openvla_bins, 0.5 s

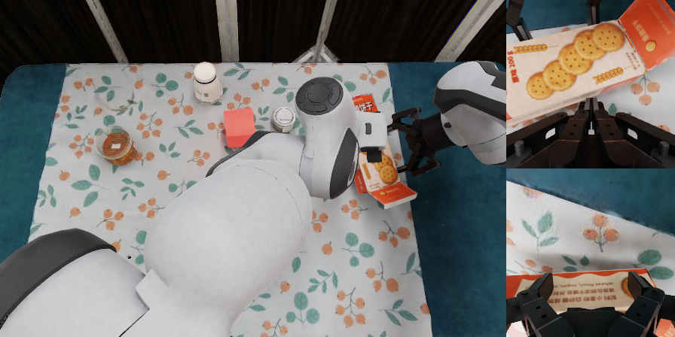R 323 -42 856, -51 28 81, 27 95 -16, 85. L 213 -16 818, 36 28 89, -7 96 -27, 1. Camera 844, 1 -36 -93

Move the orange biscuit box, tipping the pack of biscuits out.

135 135 123 135 123 122 255 136 136 123 126 127 120 0
